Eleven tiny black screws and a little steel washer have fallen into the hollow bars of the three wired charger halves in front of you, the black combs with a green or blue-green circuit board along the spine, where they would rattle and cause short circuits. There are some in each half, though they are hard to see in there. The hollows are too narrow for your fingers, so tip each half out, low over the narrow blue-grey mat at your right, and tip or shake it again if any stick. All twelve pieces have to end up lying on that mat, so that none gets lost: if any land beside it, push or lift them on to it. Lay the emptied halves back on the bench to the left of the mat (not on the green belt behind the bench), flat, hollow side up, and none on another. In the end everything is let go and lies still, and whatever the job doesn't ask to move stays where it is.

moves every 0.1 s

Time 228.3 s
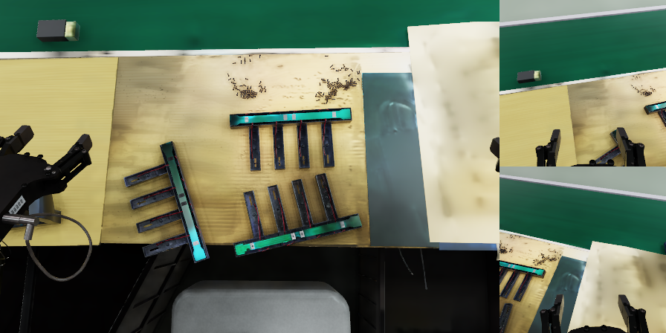C579 R573606280475557578596503528070e575597155 L436605281514557581599498484071e406596156

R495504497500492500470 L507507498498494500469
R490509494501484501470 L514514496495488500469
R492514492500483500480 L527521494495487498480
R493514492499485500500 L530524494495487498500e544510502
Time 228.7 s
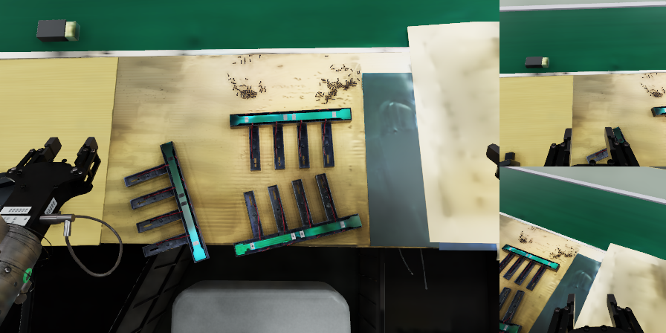C579 R568609278459555573588503547041e581594154 L440612279499561579600499502041e420601156

R494510494500489500500 L526521494496491498500e526505502
R492511494500489500500 L524521496496493499500
R489513492500487501500 L523524496496490499500
R490513492500488501500 L527525496496491499500
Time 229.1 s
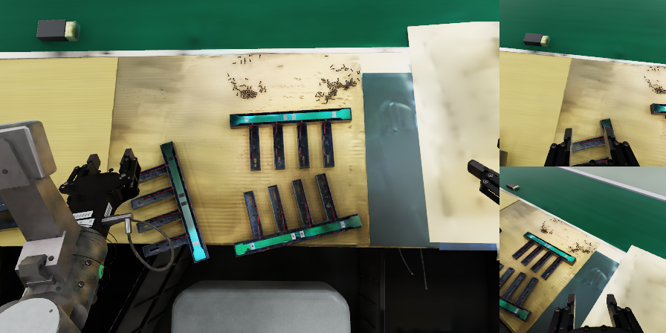C579 R564613276447554565578503562040e586592154 L448621277488566575599499516041e432602157

R489512493500488500500 L526527496496491499500e518500508
R487513492500486500500 L524531497495489499500e516500512
R489512493500488501500 L520525500496491500500
R487514492500487501500e518488507 L518526505497494499500
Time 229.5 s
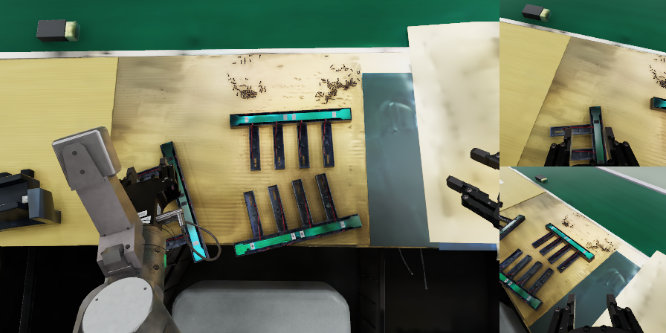C579 R558618272434553554565504576040e589590157 L456632276479570568595500530041e440602160

R482517489501484501500e521486510 L513530509498495500500
R491514492500489499500 L507522506e496500513
R488515491499488500500 L504508502e489501509
R482516489501484501500 L499499502
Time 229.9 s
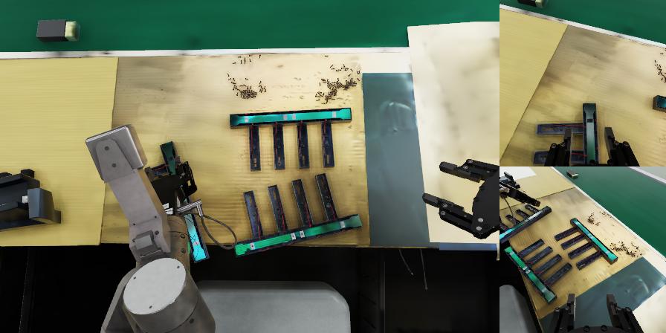C579 R552624268425552540549503587040e594586161 L459639277476571566594500533041e440602163

R480520488501482501500e512489523
R481520489501481500500e513487526
R484521488500481499500
R482518489500481501500 Le491500505
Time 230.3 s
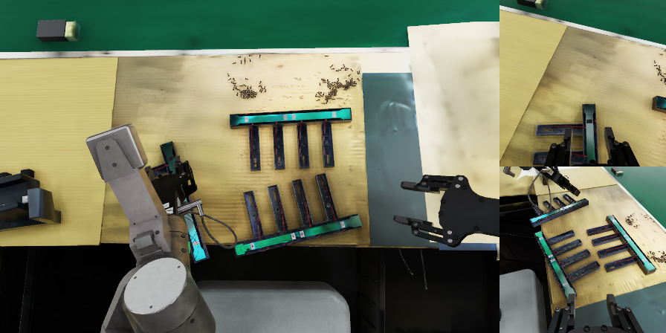C579 R544633262416551518523503597040e597583171 L459639277477571566594500533041e439602164

R482516492501482501500 Le490500505
R483513494501484501500e503486534
R490508496500489500500e507485525
R497509497500490499500
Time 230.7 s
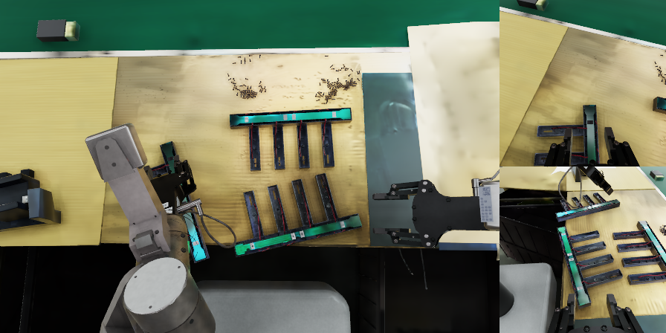C579 R538638259413549501502502600040e597580182 L459638277476571567594501533041e438602165

R495507497501489500500
R495508497501489499500
R498505498501492499500
R499504499500494499500
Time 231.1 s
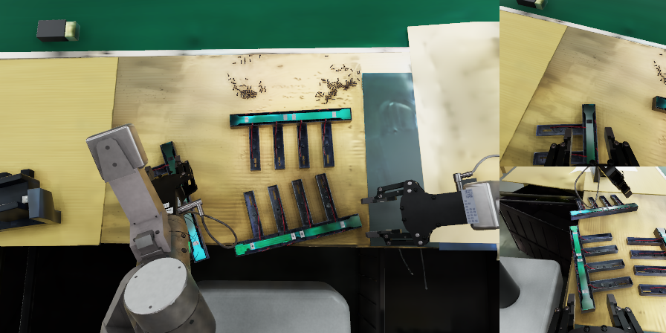C579 R535640258413548490489501599040e597574192 L459639277476571567594500533041e437602165

R499504498500493499500 Le494500504
R498504498500492499500 Le494500504
R497504498501492499500
R497505498501492499500
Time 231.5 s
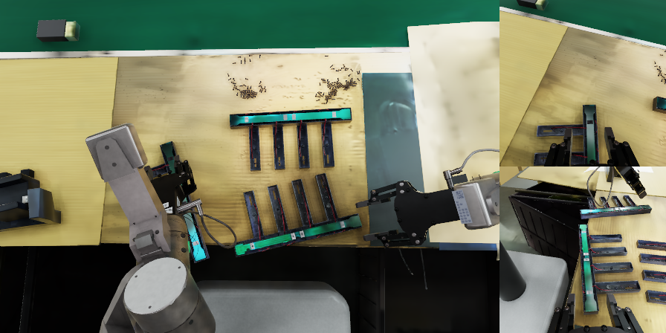C579 R534642257414548482479500598040e596569200 L459638277476571567594501533041e436602166

R498503499500495499500e493486520
R501502501500497498500
R501500502
hold
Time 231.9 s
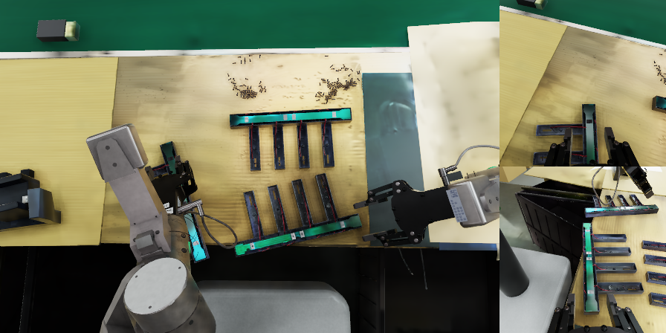C579 R534642257415549479476500597040e594566204 L459639277476571567594500533041e436602166

hold
hold
R496506500500500501500 L499509508
R494511500 L497517514
R495511498 L496514511
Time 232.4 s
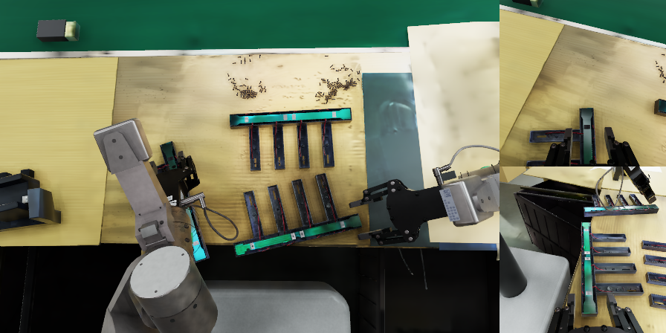C579 R532644257415548479476500597040e592567205 L459643280477571567594500533041e436602168

R496509498 L495511509
R496509498499500501500 L497511509
R496509497 L496511508
R499508498 L496508507e492498510
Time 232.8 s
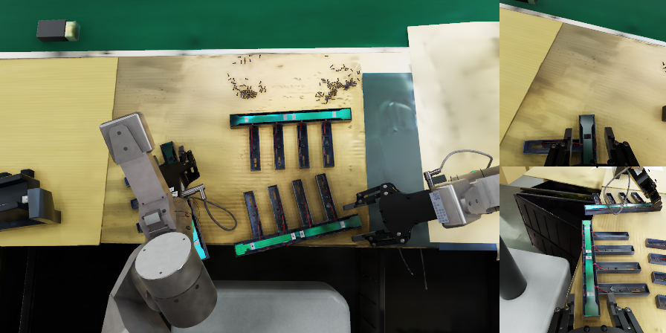C579 R531648256414547479476500597040e589569207 L458647283477571566594500533041e435602171

R499504500 L497505505e491499509
R499504499500500500493 L498503505500500501492
R498504499500500500493 L499505504500500500492
R498505499500500500495e496497505 L499505505500500499495
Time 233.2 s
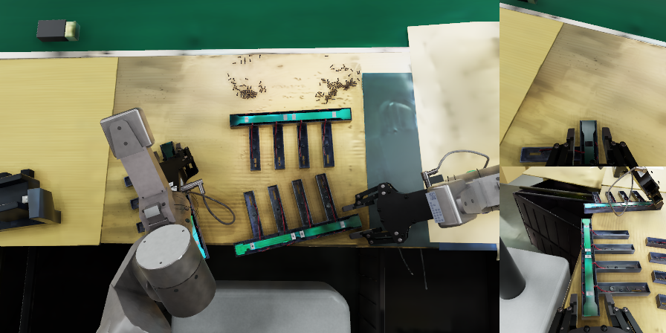C579 R530649256414547479476500597034e588569208 L457649285476571566594500533034e433601174

R498505498e495497506 L499505504
R500506499 L498505504
R499502501500500500466 L498503503500500500466e494499505
R499501501500500500466 L498501502500500501466e494499505
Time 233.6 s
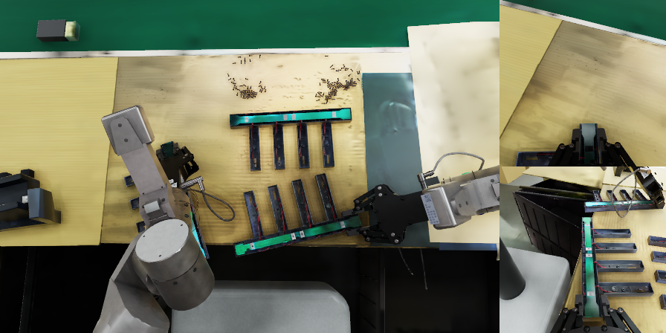C579 R529650256414547479476500597023e587569209 L457651287477571566594500533023e432601175

R500501500500500500478 L499499501501500501478
R500501500500500500478 L501500500500500500478
R500500500500500500478 L500500500500500500478
hold
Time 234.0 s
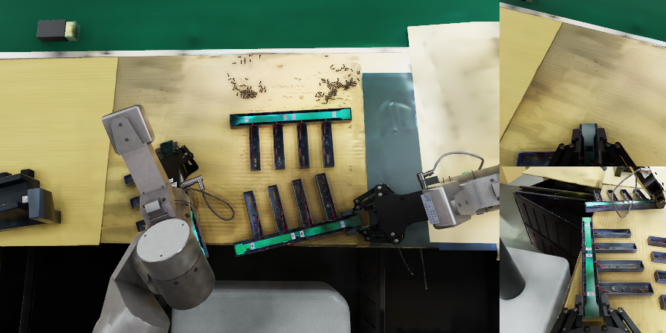C579 R529650256414547479476500597023e587568209 L457650287476571567594500533023e431601176

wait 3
R500488499498501500490
R500476499497501499490
R504473496496509499490 L498492502500499500490
R504475491494516499490 L496484505500498500490
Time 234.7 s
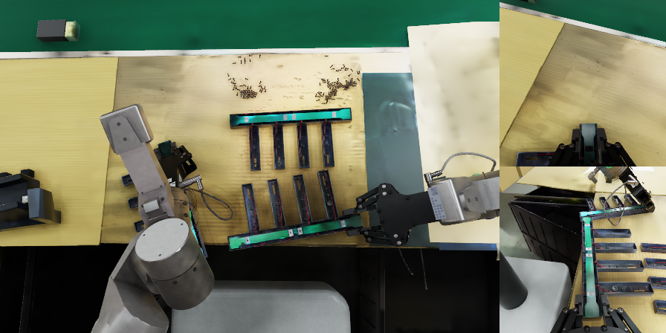C579 R529643255413547484485506599023e597562204 L456649287475571566594501534023e432601177

R506483483492517499490 L492483514500493499490
R504488486491516499490 L489487521501490499490
R502491487490517500490 L489497521501490500490
R502492488490517501490 L490504517500490500490
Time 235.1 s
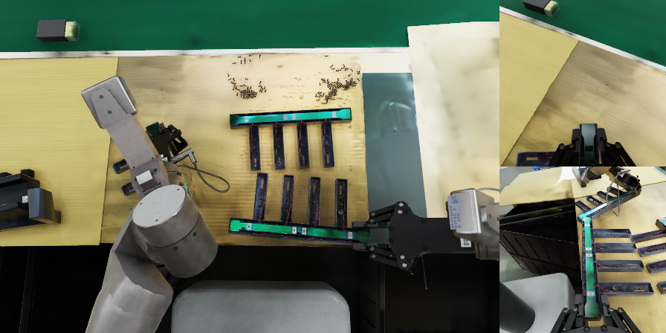C579 R530638251411546500510519598023e609555193 L452646294467571563589500546023e436599183

R502492488490517502490 L493509511499494500490e502494518
R501493490490517502490 L496510508500497500490e496495513
R500493491490517502490 L496508505
R500493492490517503490 L498507502
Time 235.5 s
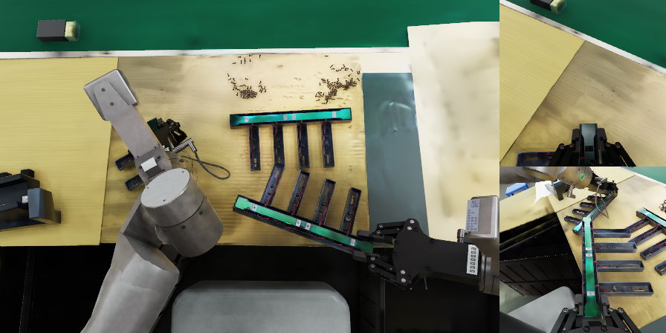C579 R530635248412544517533533588023e615550184 L450650296464571561586500550023e437597187

R500493493490517504490 L499503501500500500518
R500494494491517504490 L499501501500500500518
R499494496491517505490 L500500501500500500515
R500495496491517505490
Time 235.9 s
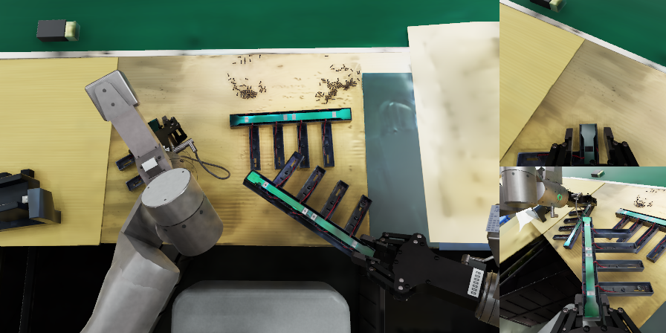C579 R530632248415541533551547572023e618547178 L450651296464571561586500550039e437597187

R500495497492517506490 L505491495e494500500
R500495498492517506490 L510483490e496501497
R501496499492517507490 L517478491
R501495501493517507490 L521482489
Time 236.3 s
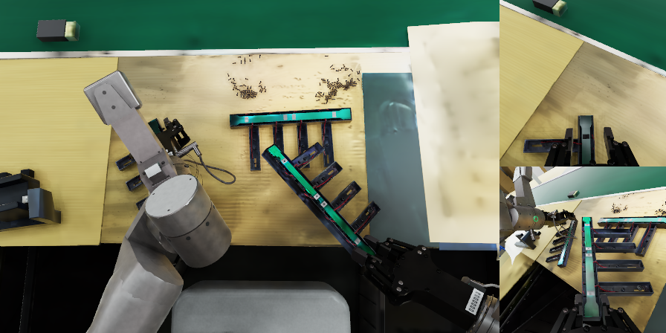C579 R530629248422537550562559552023e619546174 L454644293464571561586501551039e437597187

R502496501493517507490 L527485490
R502495501493517508490 L528486492
R503496502494517508490 L531489494499504499500
R503496503495517509490 L532491496498507499500
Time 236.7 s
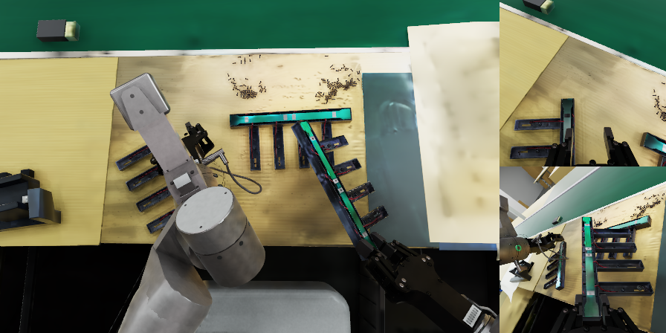C579 R532626251433533567565570531023e619546173 L464639290466571561588501548039e442597186

R503497503495517509490 L532493498497509499491
R502498503495517509490 L532493500497510498491
R502497504496517510490e497514496 L532494502497510498494
R502497504497517510490e496517496 L532496503497510499500
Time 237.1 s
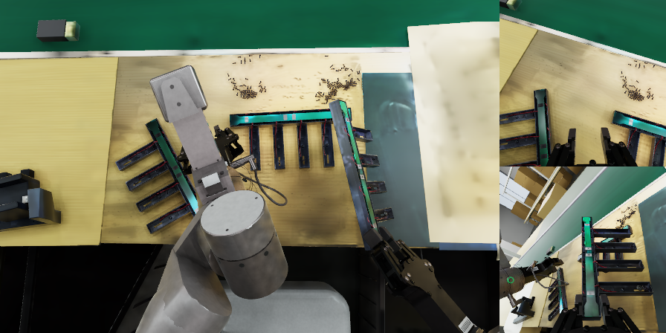C579 R534624254448528581560579511023e618550172 L477637289476575561593501536031e445596187

R505498504498517511490 L532498504497510499500
R505498503498516512490 L532500504496510498500
R507498504499513514490 L532501504496511498500
R508500503500512516490 L531502504497511499500e501492515
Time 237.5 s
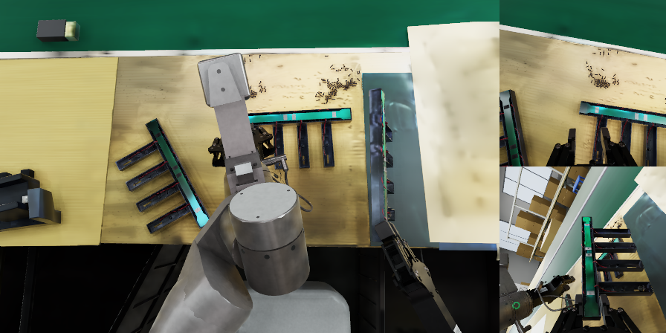C579 R538623256463521590544590498023e616557171 L490638290487579560598500521031e448594191

R513505502501510516490 L531504504496512499500e499491518
R512508500501508517490 L528504506496513500500
R515512499501505518490 L524506506498509500500
R515513498501502519490e494518477 L524507504499505500500
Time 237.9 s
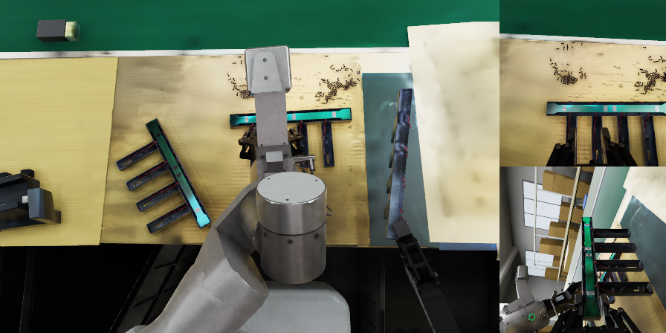C579 R542625256467508594519598498023e614563168 L501641291496582557600500507031e449591197

R518514498502501519490e493518475 L515504502499503500500
R520514496502502519490 L504499503
R519512496501501519490
R518507498502501519490 Le492496508
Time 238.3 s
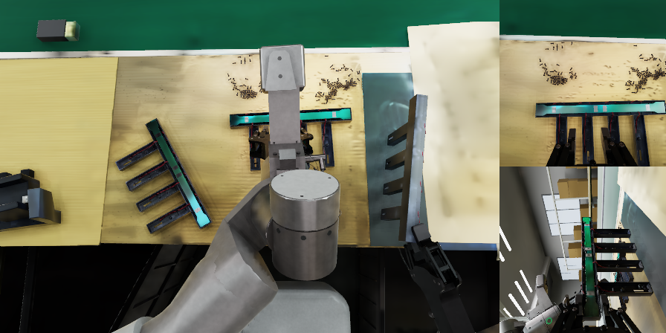C579 R549629255466494594489599502023e610570160 L504641291498582557600499505031e449589200

R519506498502502519490 Le491495510
R517507497501501519490 L497499502
R516507498501501518490
R514507498502501515490 L501501498
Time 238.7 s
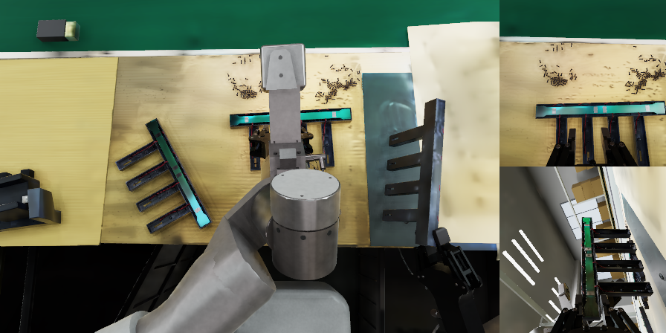C579 R555630254469482594463593505023e605576154 L504641292497582557600500505031e447588202

R511506499502501512490 L501501498
R507504500501501506490e487512486 Le491495509
R506502502501501505490e487511484 Le491494511
R508505499500502508490 L497498503
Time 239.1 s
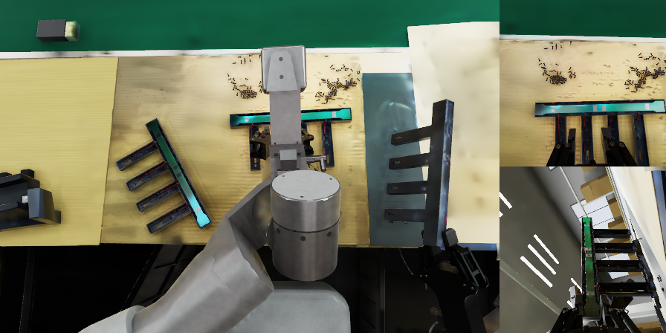C579 R557632254472477593453588507023e599581151 L504641292497582557600500505031e445587204

R507507498500501508490
R507504500501501508490
R506503501501501507490e484512490
R503501501501500504490e486509489 Le494495508
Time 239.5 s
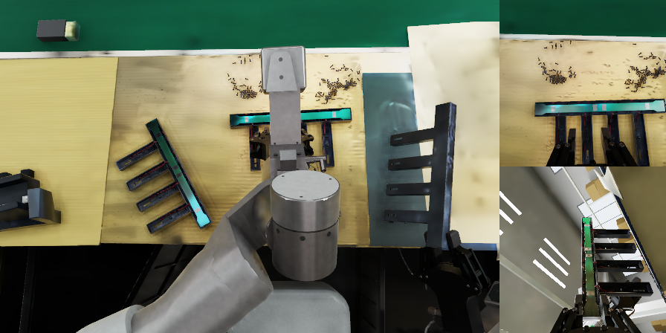C579 R559633253474473593444582509023e595585149 L504642291498582557600500505031e445587204

R504502500 Le495495507
R502502500 L499498502
hold
hold
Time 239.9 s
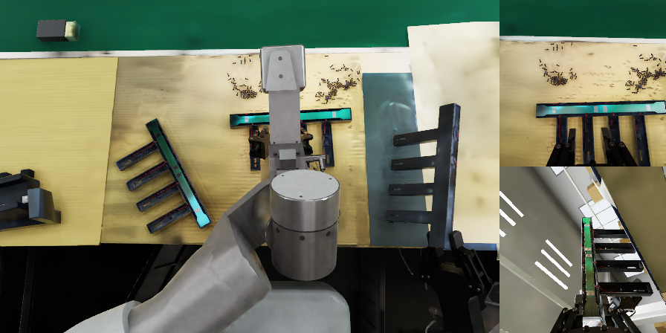C579 R560633253475472593443582509023e594585148 L504641292497582557600500505031e444586206

hold
hold
hold
hold
